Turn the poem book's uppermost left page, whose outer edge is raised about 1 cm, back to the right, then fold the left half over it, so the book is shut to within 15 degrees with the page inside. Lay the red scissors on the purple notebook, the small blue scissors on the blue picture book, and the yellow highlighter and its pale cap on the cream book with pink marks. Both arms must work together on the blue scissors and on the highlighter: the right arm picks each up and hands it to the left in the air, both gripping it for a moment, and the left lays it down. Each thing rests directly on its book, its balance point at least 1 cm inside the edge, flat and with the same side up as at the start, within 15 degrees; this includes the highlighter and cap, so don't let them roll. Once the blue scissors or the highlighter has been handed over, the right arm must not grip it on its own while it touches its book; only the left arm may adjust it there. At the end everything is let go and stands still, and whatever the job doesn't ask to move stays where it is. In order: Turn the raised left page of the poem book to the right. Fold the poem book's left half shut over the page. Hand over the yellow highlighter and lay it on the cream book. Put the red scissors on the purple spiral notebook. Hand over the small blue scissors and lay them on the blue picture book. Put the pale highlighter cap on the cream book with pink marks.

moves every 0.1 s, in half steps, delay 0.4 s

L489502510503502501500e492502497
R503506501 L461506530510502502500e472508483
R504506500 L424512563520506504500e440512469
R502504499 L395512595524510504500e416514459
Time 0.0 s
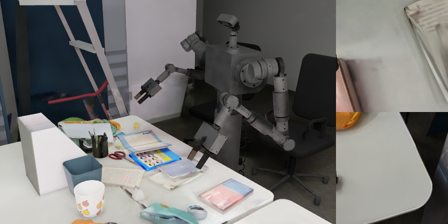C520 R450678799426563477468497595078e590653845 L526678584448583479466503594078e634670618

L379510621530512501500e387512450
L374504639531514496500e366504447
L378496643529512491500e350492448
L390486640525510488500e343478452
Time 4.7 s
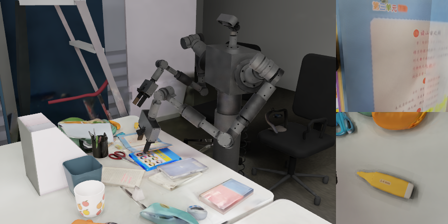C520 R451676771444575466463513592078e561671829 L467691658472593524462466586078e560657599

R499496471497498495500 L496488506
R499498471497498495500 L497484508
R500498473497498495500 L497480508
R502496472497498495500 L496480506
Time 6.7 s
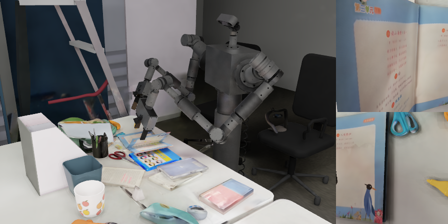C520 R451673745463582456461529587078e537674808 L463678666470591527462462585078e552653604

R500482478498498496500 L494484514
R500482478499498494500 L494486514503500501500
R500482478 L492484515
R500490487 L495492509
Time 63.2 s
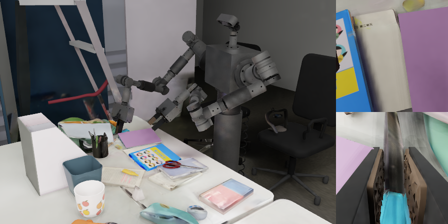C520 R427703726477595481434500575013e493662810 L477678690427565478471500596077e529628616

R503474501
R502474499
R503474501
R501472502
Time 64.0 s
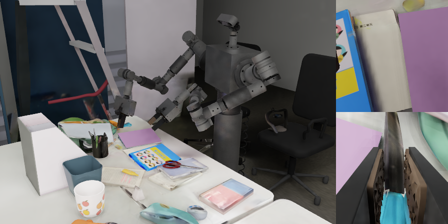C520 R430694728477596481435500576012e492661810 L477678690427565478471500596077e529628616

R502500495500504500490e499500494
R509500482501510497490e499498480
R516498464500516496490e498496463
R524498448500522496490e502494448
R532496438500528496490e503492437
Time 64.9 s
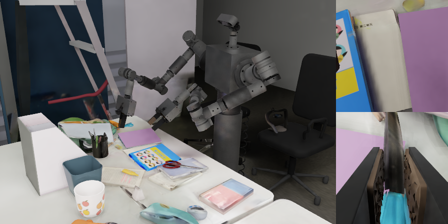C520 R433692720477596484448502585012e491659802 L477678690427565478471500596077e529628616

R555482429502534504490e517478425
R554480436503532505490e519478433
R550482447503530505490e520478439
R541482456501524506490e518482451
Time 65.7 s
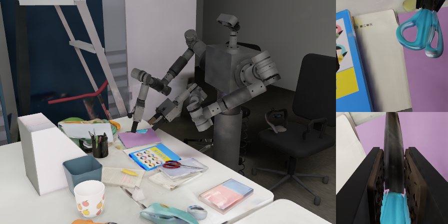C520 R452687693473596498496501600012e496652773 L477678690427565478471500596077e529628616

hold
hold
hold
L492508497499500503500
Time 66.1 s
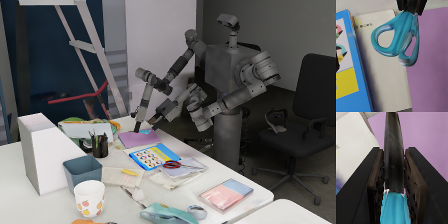C520 R456685689470595500504501600012e498650769 L477678690427565478471500596077e529628616

L485514496498502505500
L481516494498504505500
L480516492498502505500
Re516504492 L481516494498502505500
Re518504491 L482516495498504505500
L482514495
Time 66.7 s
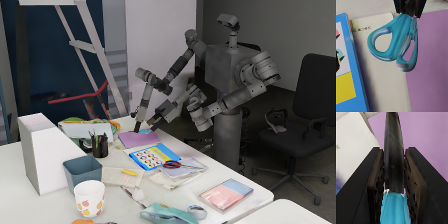C520 R456685689470595500504501600012e498650769 L475679690426563478472500596077e529627616

L484514494499502503500
L488510494
L491510495
Re516502492 L490510498
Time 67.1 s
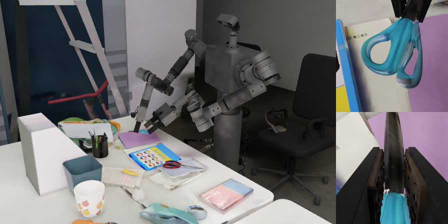C520 R456685689470595501504501600012e500651768 L471683689422559479474501597077e529627614

Re518502491 L490508498
L495504498500500500460
L499502498500500500460
L500500500500500500460
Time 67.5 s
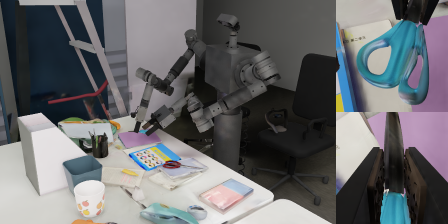C520 R456685689470595501504500600012e500651768 L468685688422559479475501597077e529627613

L500500500500500500460
L500500500500500500460
L500500500500500500460
hold
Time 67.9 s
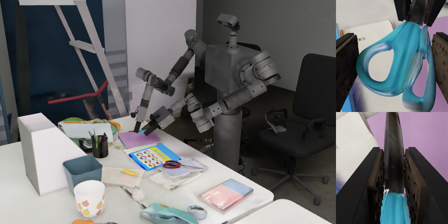C520 R456685689470595501504500600012e502651767 L467686687422559479475501597046e529627613

hold
hold
hold
R500502500500502500529
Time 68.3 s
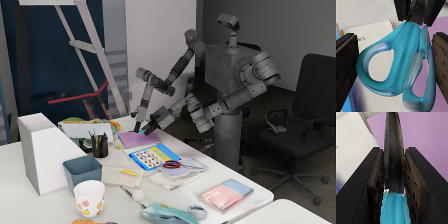C520 R456685689470595501504500600012e502651767 L467686687422559479475501597046e529627613

R500502500500502500529
R500500500502498499517
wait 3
R495492504 L506494499
R491482509 L513488498
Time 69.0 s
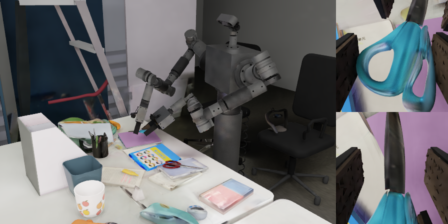C520 R456685689470595501504500600041e502651767 L467686687422559479475501597046e529627613

R489478510 L515486499
R488478508 L514486497
R488478508 L514486497
R489478510 L514486497
R489478510e505498496 L513486500
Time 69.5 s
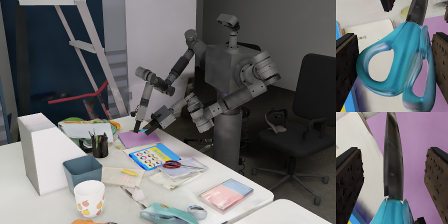C520 R456683690470596501504500600041e502651767 L469685687422559479475501597046e529627613

R488478508e505498493 L515486499
R487478511 L514486497
R491478509 L514486497
R494488505 L508490498
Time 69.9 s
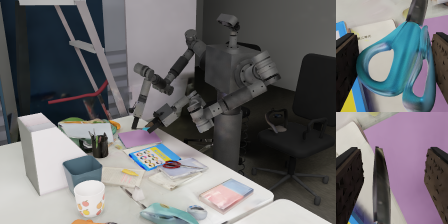C520 R453679692470595501504500600041e500649767 L472682687422559479475501597046e529627612

L503496501
hold
hold
hold
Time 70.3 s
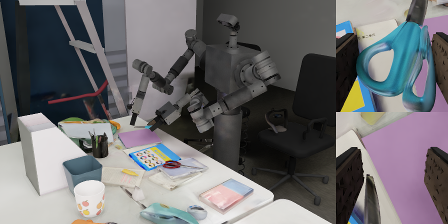C520 R451674694470596501504500600041e499649766 L475679687422559480475501597046e529627612

L496504491e503500488
L484510468502508504490e510496451
L477520440502516508490e522488403
L482530413501522506490e539482370
L500538400500528504490e558472350
L526540394498532501490e574462346
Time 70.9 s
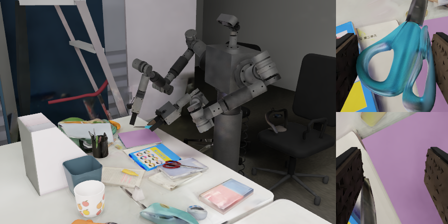C520 R451674694470596501504500600041e499648766 L474679685421558481476500597046e530626608

L552542401496532495490e585456359
L564536416495528494490e582454385
L558526432497520493490e570458415
L543516461497512495490e546472449
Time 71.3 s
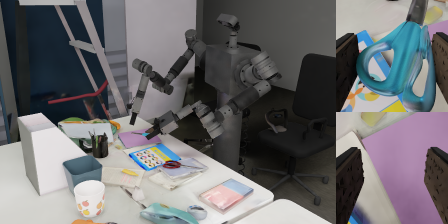C520 R451674694470596501504500600041e499648766 L473685669416555497495498600046e538622584

L519508484e518490482
L505502496
hold
hold
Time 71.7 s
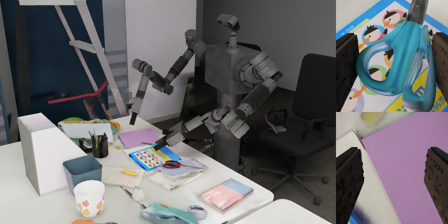C520 R451674694470596501504500600041e499648766 L485692654420559511513500599046e553614562

hold
R498500510 L501512502
R494502521 L501524502
R494504525 L498526501
R494504525 L500526500
R494504525 L500526500
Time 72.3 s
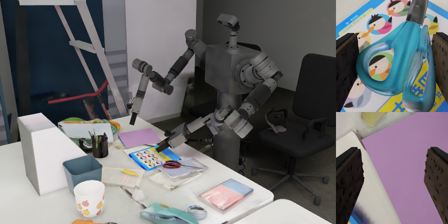C520 R451674694470595501504500600041e499649766 L486693653420559512515501599046e555613560

R494504525e511516514 L500526500
R494504525e513516514 L500520500
R495506527 L502512499
R495506527 L500508500
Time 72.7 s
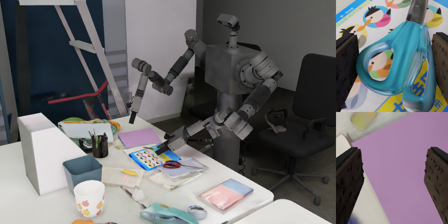C520 R450674699470596501504500600041e499651769 L486697653420559512515501599046e555615561

R494504525 L500508500
R494504525 L500504500
R494504525
R494504525 L500500500500500500516
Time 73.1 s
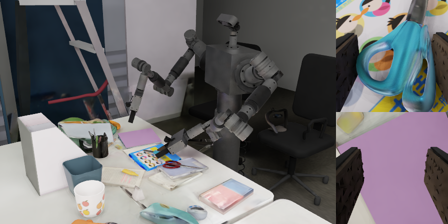C520 R448675704470595501504500600041e500653772 L486701653420559512515501599046e555617562

R494504525 L500500500500500500516
R494504525 L500500500500500500511
R494504525 L500500500
R494502525 L502488499
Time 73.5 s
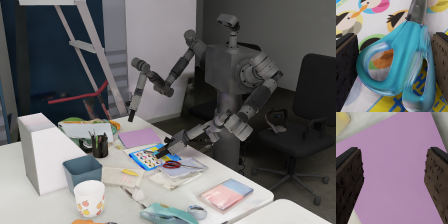C520 R447676709470595501504500600041e500655776 L486702653420559512515501599048e555618562

R493500523 L504478498
R496500515 L502484499
R497498512 L502486499
R498496514 L503482501
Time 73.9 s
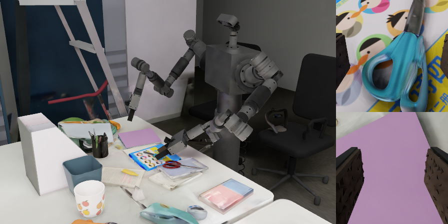C520 R446677715470595501504500600041e500657780 L486701653420559512515501599062e555618562

R498496514 L502484499
R496492515 L504480498
R495488518 L505476497
R494486521 L504472498
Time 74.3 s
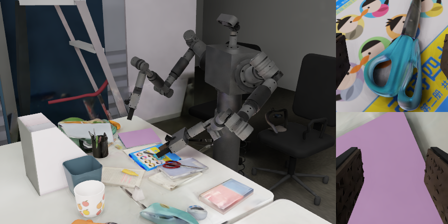C520 R445676718470595501504500600041e499658782 L487698653420559512515500599062e556616561

R494484521 L504474500
R494484521 L504474500
R496484520 L504474498
R498492510 L502484499
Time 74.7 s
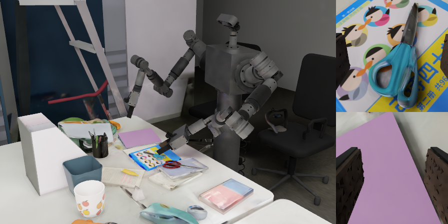C520 R445674722470595501504500600041e498658784 L488694653420559512515500599062e556614560

R499498503 L500494500
hold
hold
L493502499e498500501
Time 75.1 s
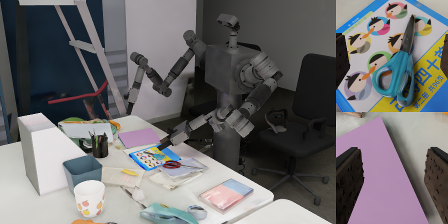C520 R444671726470595501504500600041e497658785 L489689653420559512515500599062e556612558

L475504499498498501500e489506510
L449508500496494502500e476512523
L427508504495490503500e463518538
L406506508493486503500e453522550
L393504514495484503500e447522561
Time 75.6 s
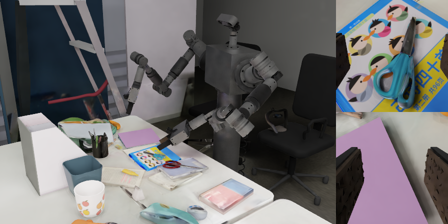C520 R444671726470595501504500600041e497658785 L488689652420559511515501599062e555612559

L385500520496482502500e444522572
L382494526498478501500e440520582
L385490533501476497500e441518593
L396490542503476492500e444516600
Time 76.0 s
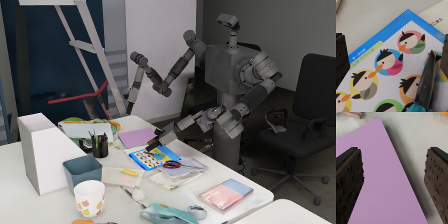C520 R444671726470595501504500600041e497658785 L471691652419558502506505600062e548615567

L409492551506474488500e449512607
L427494560509474487500e454508611
L447500566512476483500e462506610
L468508567512478479500e473502604
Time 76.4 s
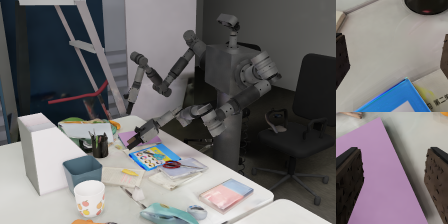C520 R444671726470595501504500600041e497658785 L446690657421559487489507599062e536619585

L484514572513480476500e477500604
L498516574514484478500e484500596
L513518572512486479500e493498586
L520520564510488480500e496498575
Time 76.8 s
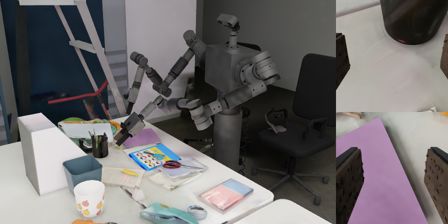C520 R444671726470595501504500600041e497658785 L432691668432569477471503596062e527621607

L522518554509492482500e498498561
L519514540506494486500e501498544
L512506525505496491500e501498526
L505502511e500500509
